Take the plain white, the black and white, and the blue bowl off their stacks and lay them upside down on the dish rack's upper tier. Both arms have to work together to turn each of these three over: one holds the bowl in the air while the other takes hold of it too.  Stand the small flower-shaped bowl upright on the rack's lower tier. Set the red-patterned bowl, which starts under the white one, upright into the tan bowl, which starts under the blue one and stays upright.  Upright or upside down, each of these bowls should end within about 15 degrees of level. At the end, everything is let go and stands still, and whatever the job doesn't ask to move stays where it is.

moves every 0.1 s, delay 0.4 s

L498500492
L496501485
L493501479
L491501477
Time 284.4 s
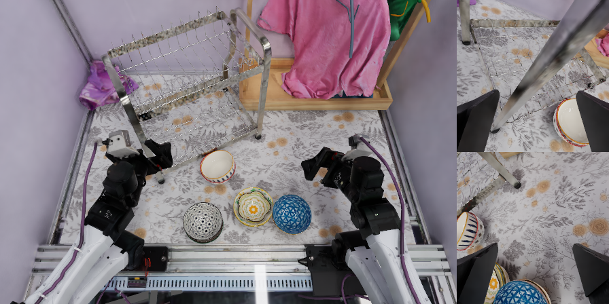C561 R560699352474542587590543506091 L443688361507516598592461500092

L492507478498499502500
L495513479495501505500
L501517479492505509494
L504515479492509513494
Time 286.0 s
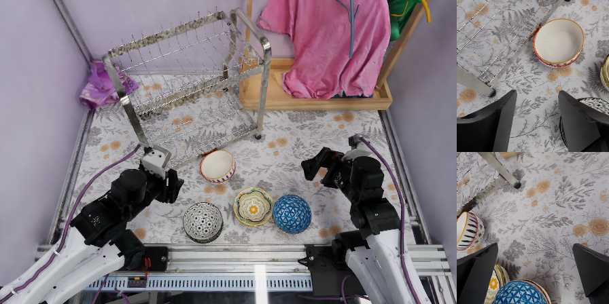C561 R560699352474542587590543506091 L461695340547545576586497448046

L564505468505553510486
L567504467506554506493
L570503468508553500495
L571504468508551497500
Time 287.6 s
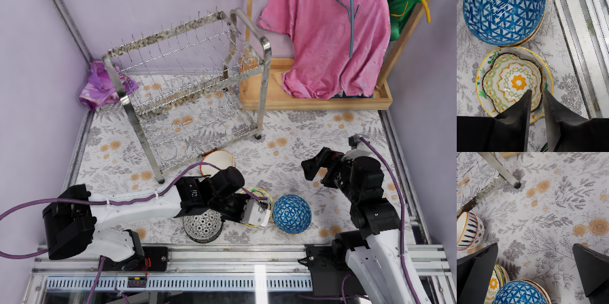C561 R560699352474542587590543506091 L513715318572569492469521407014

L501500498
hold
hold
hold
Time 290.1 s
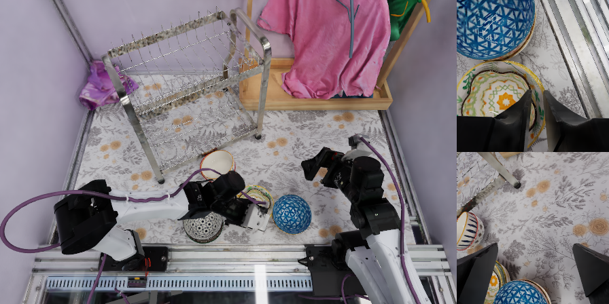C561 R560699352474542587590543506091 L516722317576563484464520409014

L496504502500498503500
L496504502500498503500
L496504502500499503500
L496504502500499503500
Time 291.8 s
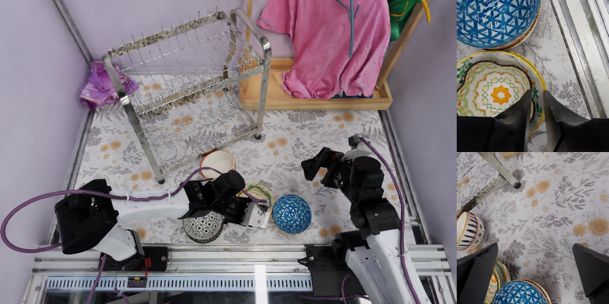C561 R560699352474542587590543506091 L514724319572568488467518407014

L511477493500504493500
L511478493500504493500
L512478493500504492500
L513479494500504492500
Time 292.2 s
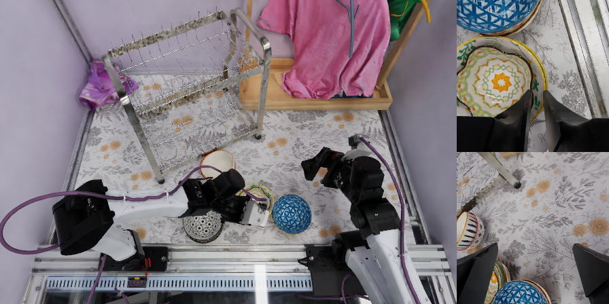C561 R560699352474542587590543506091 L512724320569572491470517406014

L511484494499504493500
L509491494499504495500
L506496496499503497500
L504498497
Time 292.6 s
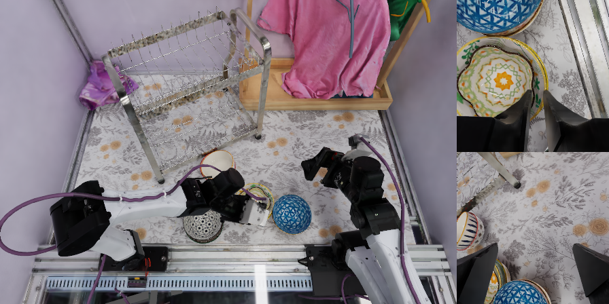C561 R560699352474542587590543506091 L512722320570571491470518406014

L503499499
L502499500
hold
hold
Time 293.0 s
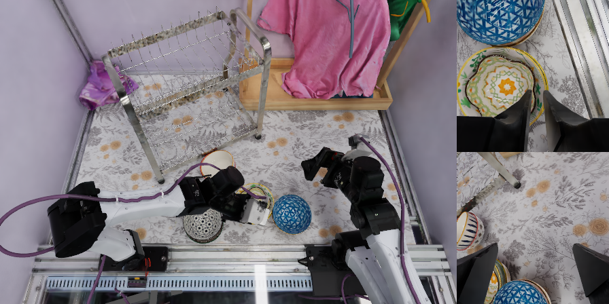C561 R560699352474542587590543506091 L513719319572568489468518407014

hold
hold
hold
hold
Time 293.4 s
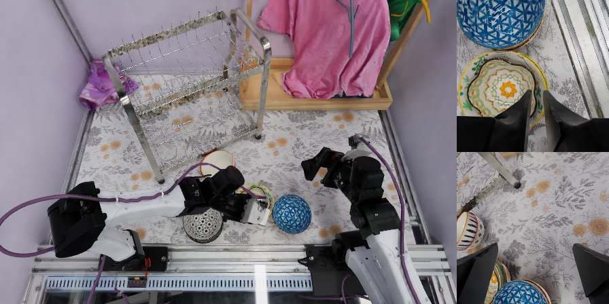C561 R560699352474542587590543506091 L514718319573567488468519407014

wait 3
L500504501502499500500
L500505502504498499500
L500507504505498499500
L497510506506496499500
L497510507507496499500
L497510507507495499500
L498507507507496498500
L498506508507495498500
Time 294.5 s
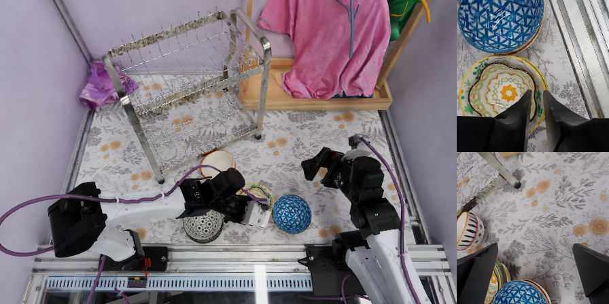C561 R560699352474542587590543506091 L515718318574566489468521408014

L498504508506496498500
L498502507504496499500
L498500506503497499500
L497501505502497500500
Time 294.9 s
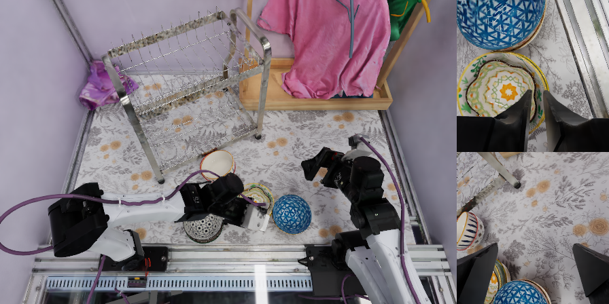C561 R560699352474542587590543506091 L515721319575566494470526408014

L497501504502498500500
L496501504
L496502503
L497502502
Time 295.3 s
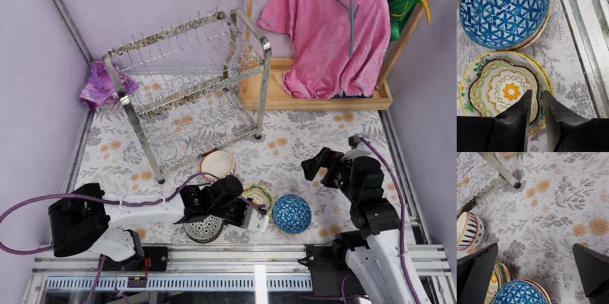C561 R560699352474542587590543506091 L515722320576565497471529409014

L498502502
hold
hold
hold
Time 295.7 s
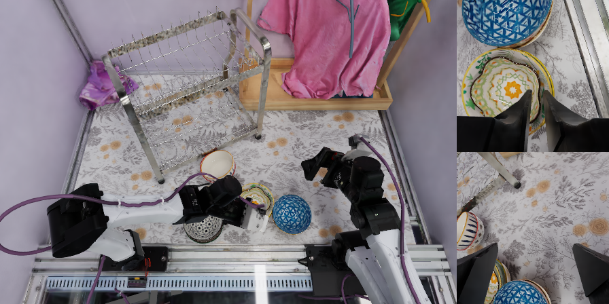C561 R560699352474542587590543506091 L514722320576565498472530409014

L500503500
L501506501
L501508502
L502511502
L502513502
L502515502
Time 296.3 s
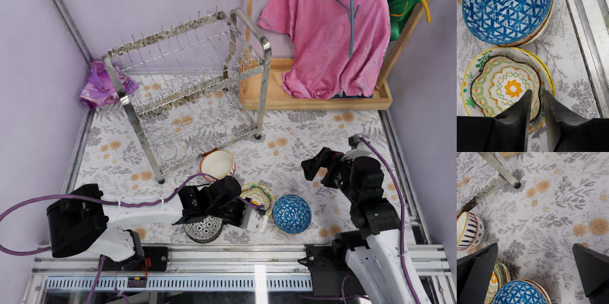C561 R560699352474542587590543506091 L514722320576565499472531409014

L501512502
L500509502
L500507501
L499507501
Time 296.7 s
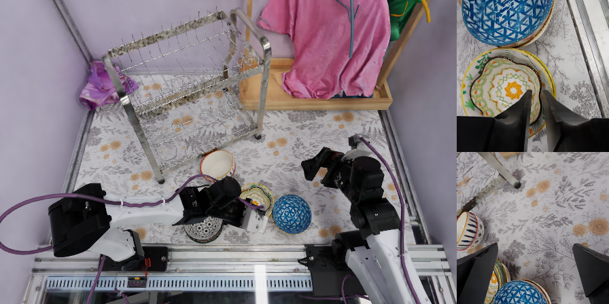C561 R560699352474542587590543506091 L515723321577564499472532409014

L499507501
L499507501
L499507501
L498505500
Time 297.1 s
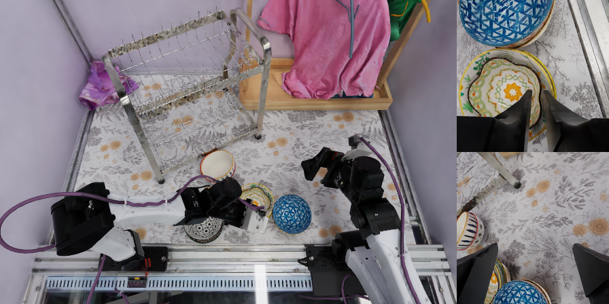C561 R560699352474542587590543506091 L515724321577564499472532409014

L498503499
L498503498
L498503498
L498503498
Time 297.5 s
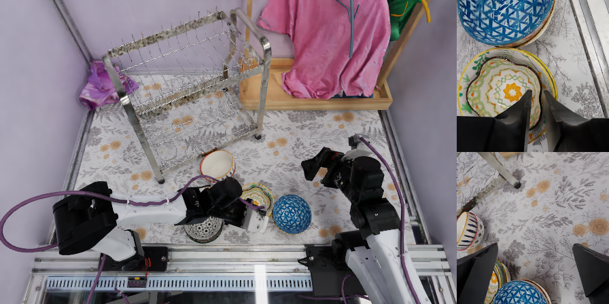C561 R560699352474542587590543506091 L516725321577564499473532409014

L498503498
L498503499
L498502499
L498502499
L498502499
L498502499
L498502499
L498501499
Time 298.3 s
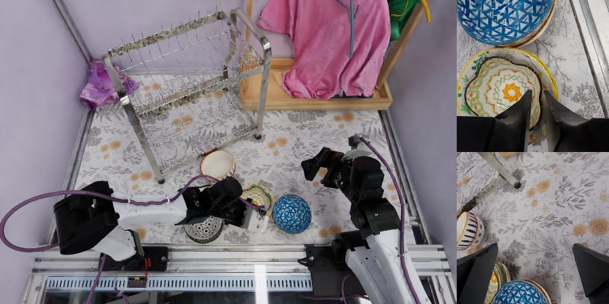C561 R560699352474542587590543506091 L516725321577564499472532409014

L498501499
L499501499
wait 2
R497501498495502504500 L500501500500499500495
R494502496489503507500 L500501500500499500495
R489503492478507513492 L500501500500499500486
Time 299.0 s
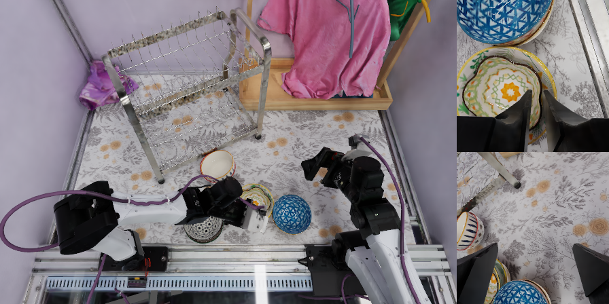C561 R560699352474542587590543506091 L515726321576565498472531409014

R484500490471510517492 L500501501501499500490
R481496487465514520482 L500500501501499500495
R481499484462519520488
R483502481459523518480 L500496502
R483503478457525515488 L500491502
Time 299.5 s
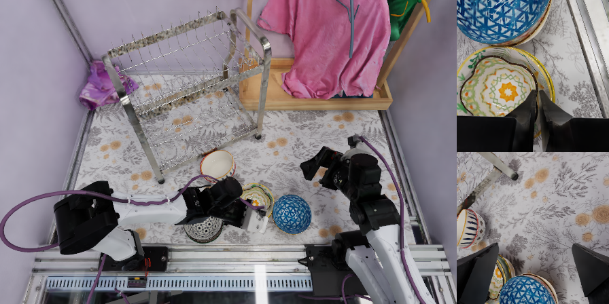C561 R559702351474551582587550497087 L515726321576565498471530409004

R485503477457528511479 L500479502
R486503477457530508487 L500467501
R488505475457531503479 L501454501
R489505475457532499487 L504444502502500497497
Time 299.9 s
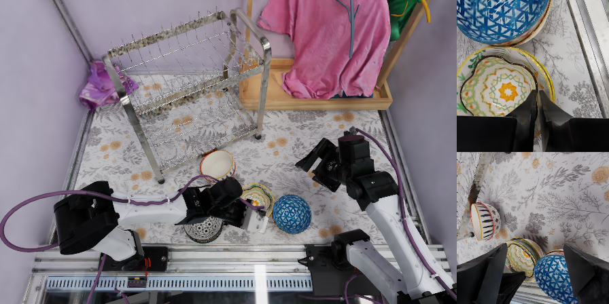C561 R552702348473573562574557465065 L515726321576565498471530409004

R491506474460532495488 L509431503502500494497
R492508475462531492500 L510424503503501492497
R495514476468527490500 L504428527510491496497
R497519478473523489500 L496435551517481501497
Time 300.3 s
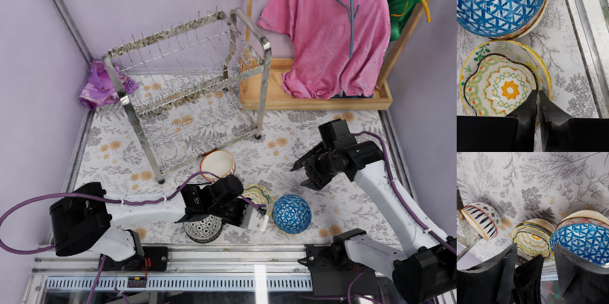C561 R546704344478592532556539427041 L513723320572570497471526408003

R500520483482516492500 L487452576524470506497
R502519487490510495500 L480467590527463510497
R504512489494506497500 L474483594528459513497
R504509489495503497500 L470489595528457515497
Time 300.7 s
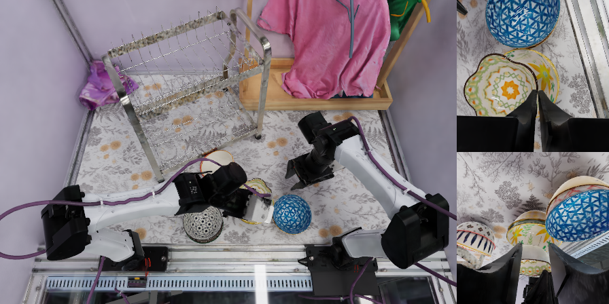C561 R542709341488599503535507407034 L514707323571570501474528408003

R502502492497501498500 L467486595528454511497
R502501492497500498500 L467480595529453507497
R503501491496500498500 L466478592528451500497
R503501490496500498500 L467478589528449494497
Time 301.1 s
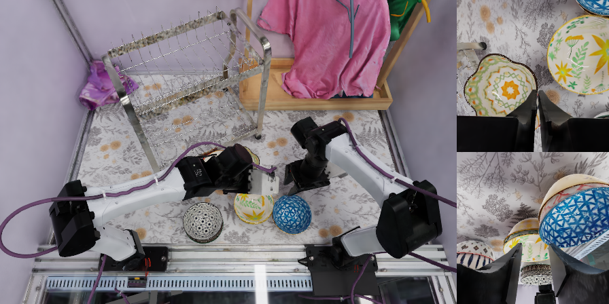C561 R542715339492600495526497403034 L508703344554576536497545411003

R503501490496500498500 L472478582527449484497
R503501491496500498500 L475479576526450477497
R503500493497500498500 L480480568525453469497
R503500496 L484480563525455463497
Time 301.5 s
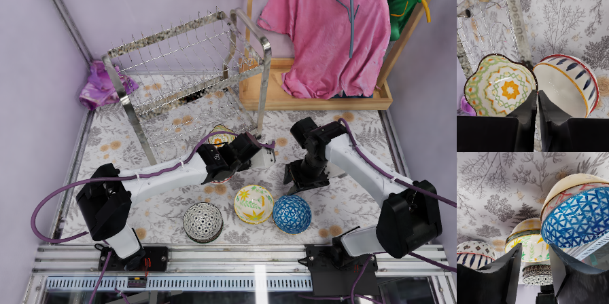C561 R542715339492600496525498403034 L497708368518573566522562425003

R502500498 L488480557524458459497
L492480553524461458497
L496480547522467460497
L498479543521471462497
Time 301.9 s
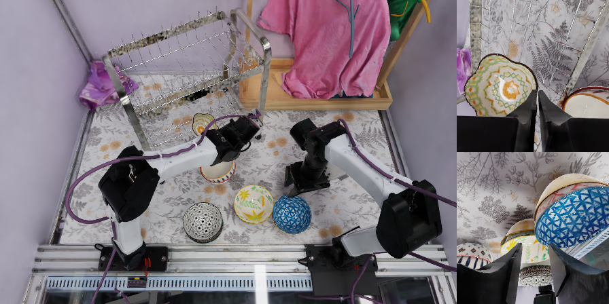C561 R542715337493599493525495403034 L487712387491563577558566452003

L501478537519477468497
L503476533518481472497
L505475530517485476497
L505475528515487479497
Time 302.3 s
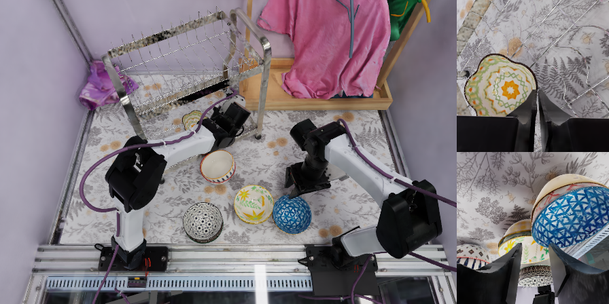C561 R543715337493599492525494403034 L482715398482559579587547485003

L506475524514491484497
L506475521512494488497
L507475518511496491497
L507475517511497492497
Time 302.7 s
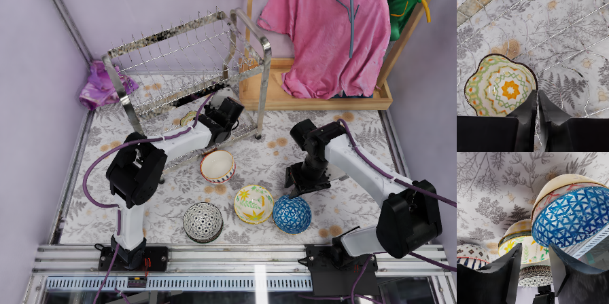C561 R543715337493599492525494403034 L480717403479557579596529505003

L507475517510497493497
L507475517510498493497
L506477516509498494497
L503482512508498496497
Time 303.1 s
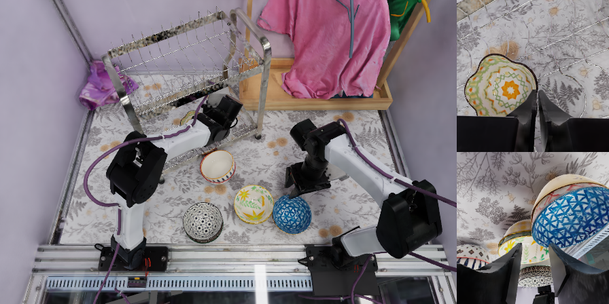C561 R543715337494599492525494403034 L480716405479556580597523510003

L500489506505499498497
L499494502
L498496500
L497498498
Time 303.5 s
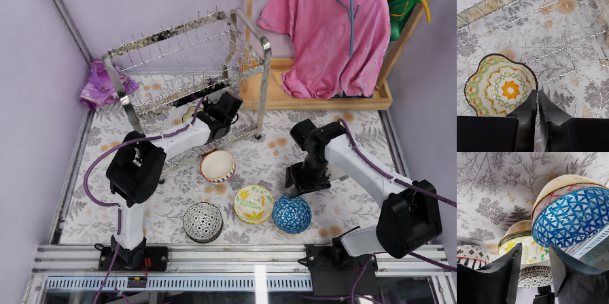C561 R543715337494599492525494403034 L482713408481553583598517512003

L497498498
L498499498
L498499498
L498499498
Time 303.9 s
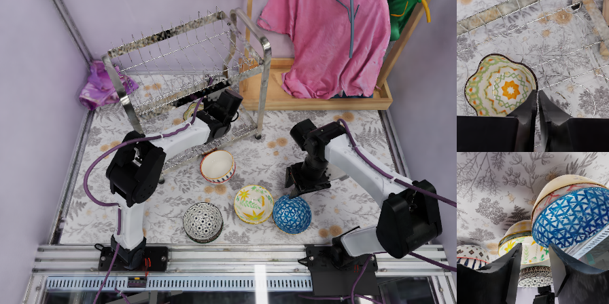C561 R543715337494599492525494403034 L482711409481550584598514514003

L498499498
L498499498
L498499498
L498499498
L499499498
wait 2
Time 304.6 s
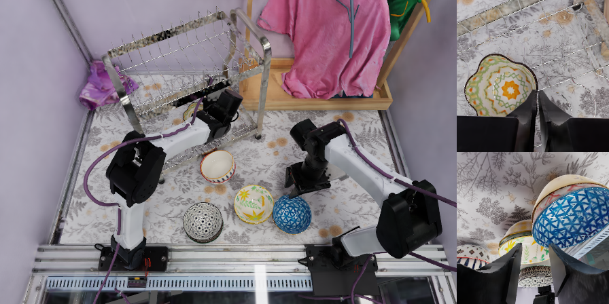C561 R543715337494599492525494403034 L482711409480550584598515514003

hold
hold
hold
R498507500 L502507500498502504497
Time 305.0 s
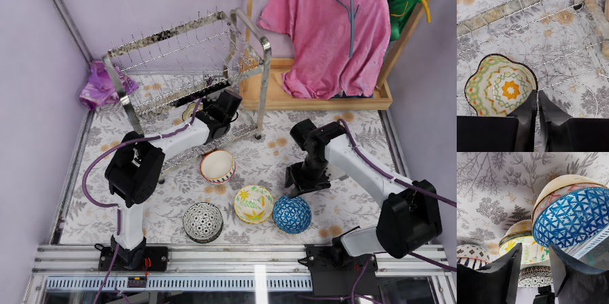C561 R543715337494599492525494403034 L481710409480550584598515514003

R497515499501500499500 L503512500497503507497
R497521499501500498500 L504516501496504509497
R497524497501500497500 L506520501496504509497
R496521500502501497500 L506523502495504510497
R496520501502501497500 L507526502495504510497
R497514501 L507523503496503508497
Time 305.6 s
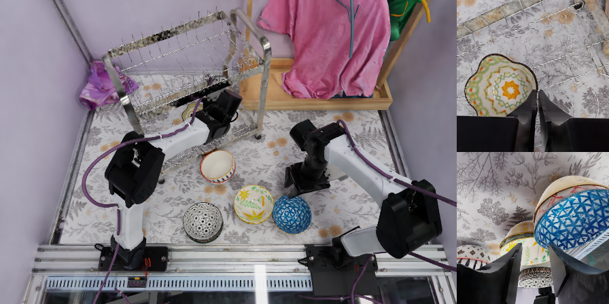C561 R542717337494600493525495403034 L481710409480550584598517513003

R498510501 L508516503497503505497
R499506500 L508511503499502503497
R500504499 L509509503
R500504498 L509509503
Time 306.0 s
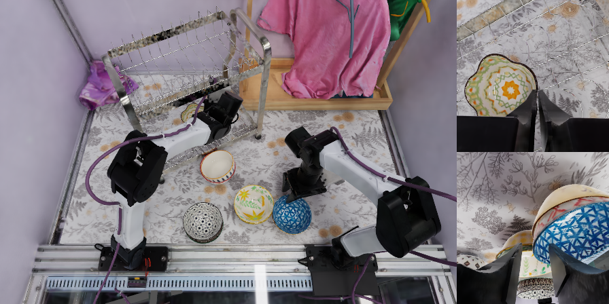C561 R541722336496600494525495403034 L480714409479551583596525509003

R501504497 L509509503
R501504497 L508508503
R501503498 L507506502
L504501502
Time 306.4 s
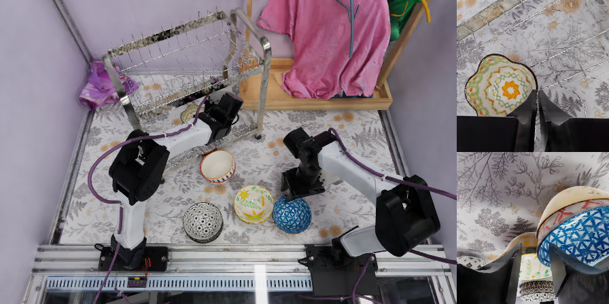C561 R541723337496600496525497403034 L480715409478552583596527508003

L502501501
hold
hold
hold
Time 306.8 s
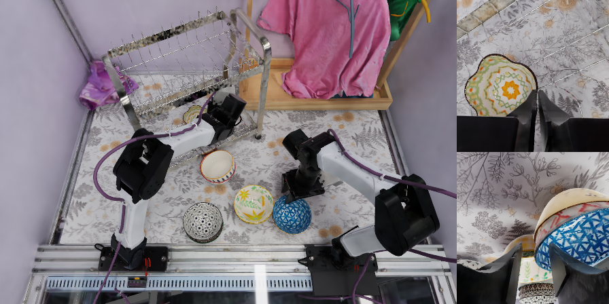C561 R541724336497600495524495403034 L482717409478552583595529507003

R500499500500500500466 L500500500499500499519
R500499500500500500466 L500500500499500499519
R500499500500500500479 L500500500499500499517
L499503498
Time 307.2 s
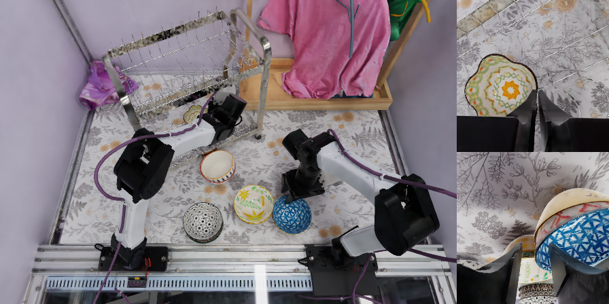C561 R541724336497600495524495403034 L482717410479551583596529507003

L499496492502500501500
L501489487506500502500
R500494501 L505481465512500503500
R500488501 L509470445518500504500
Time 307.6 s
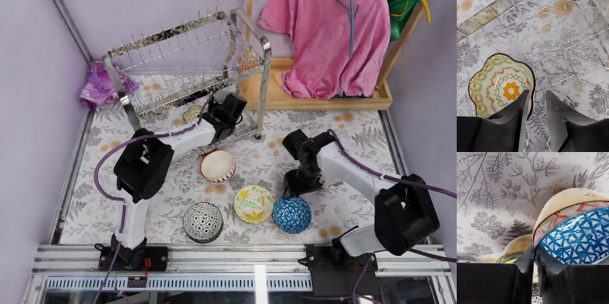C561 R541724336498600494524495403004 L483716410479551584596528507021

R500475501 L511454429521501494500
R500461501 L511442425523500483500
R499448501 L502434435521497467500
R500442497 L496431445518495456500
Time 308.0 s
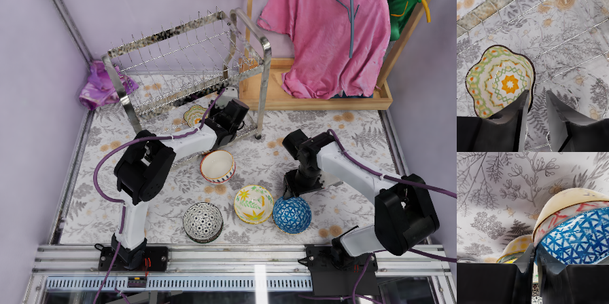C561 R541724336498600494524495403004 L484717405478547585595531507021

R494431494504495508496 L493432457514495449513
R488422492508489514496 L493438461511496448513
R478415492516482523496 L496443462507499448522
R471413492521475528496 L498449461504502450513
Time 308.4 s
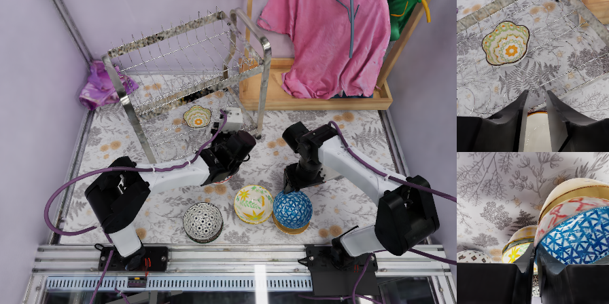C561 R541716339498600496524497403004 L489702381489533594599516506021

R467417490525471531496 L499451461501505451520
R464419491528468531496 L501453460499508451512
R462419493532466531496 L504455458496513452520
R460415496537465531496 L507455456494516453513
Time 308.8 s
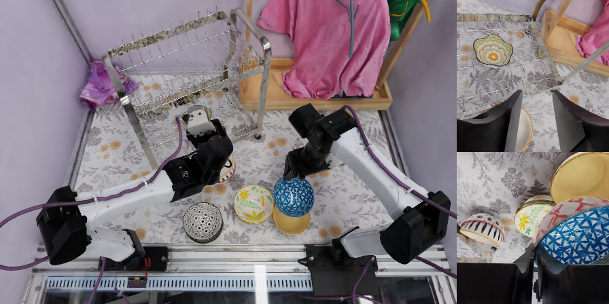C561 R537696341487599509531513406004 L488678370501520598591460507041

R460410497541465531496 L511457455492520456518
R461407496544465530496 L515456453492523459510
R464403495547465529496 L517462455491524466507
R466401493550465529496 L518469457491524472500
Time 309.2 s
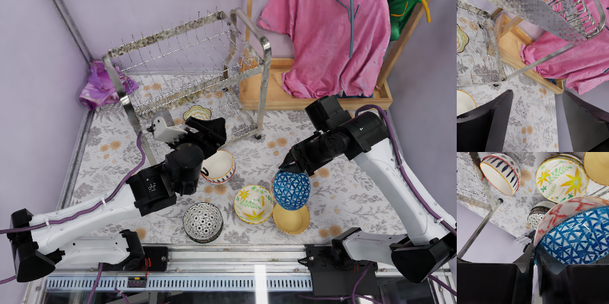C561 R531677338461589524547542422004 L487658358516510598558419499063

R469402491551467527496 L517480464492522480500
R472403488551469526496 L517488470493519486500
R477410486547473523496 L513497480495514493500
R482416485544476521496 L510501486497510498500
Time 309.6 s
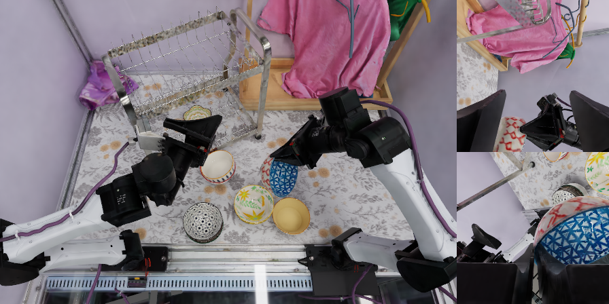C561 R522658338436568535553572455004 L489642346536502593518402495077

R487426485538480519496 L506504491498507501500
R490433485534483517496 L504504492499506502500
R493443486528487514497 L504504493499505502500
R496450486523490512496 L504504493499505502500
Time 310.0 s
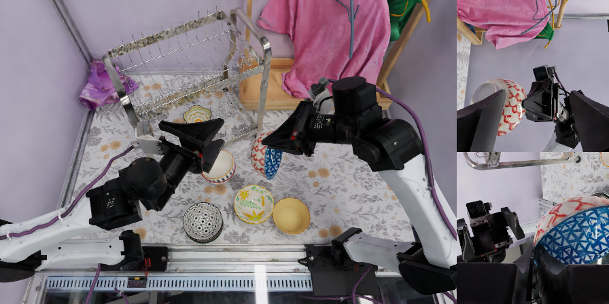C561 R516642337419545538546589494004 L492637339549499587501400499077

R497455487519492511496 L503503494499504502500
R498459488517492510496 L502502496499503501500
R499460488516493510497 L501501498
R499460488516493510496
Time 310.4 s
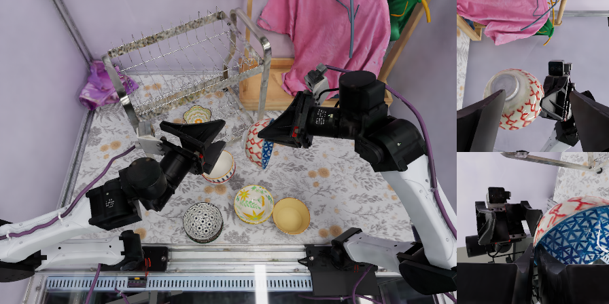C561 R513635337413533536540591513004 L493637338551500586500400500077

R499464490515494510497
R499472493512496508496
R499483497508498505497
R499491502504500503497
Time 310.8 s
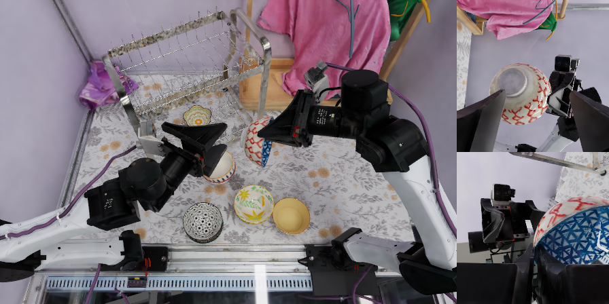C561 R513632336411530534537591518004 L494638337554501584502400500077

R498498505
R499502505
R499504504
R499505504
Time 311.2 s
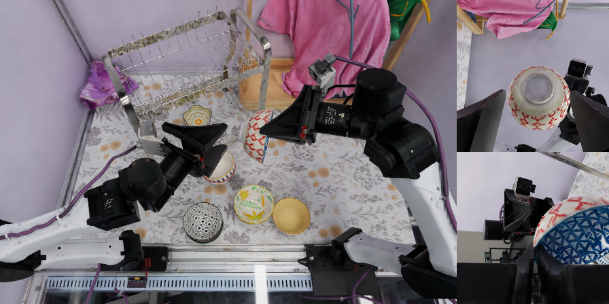C561 R513624332407519533529591530004 L494638337554501584502400501077

R499506504498501498497
R500505504
R500505503
R501503501
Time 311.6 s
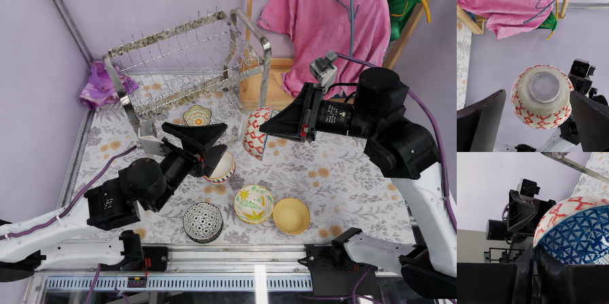C561 R513623333407517533528591532004 L494638337554501584502400501077

R502502500
R502502500
R502501499
hold
hold
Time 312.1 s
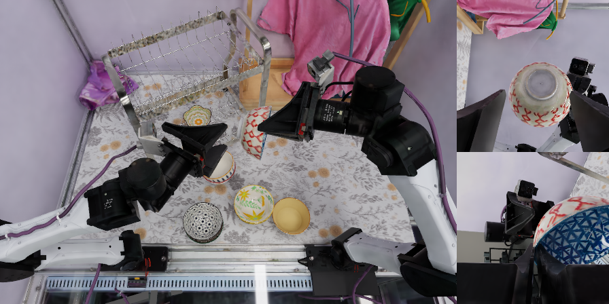C561 R512624334407518533529591531004 L494638337554501584502400501077

R501498499
R501498499
R500497499
R500497499
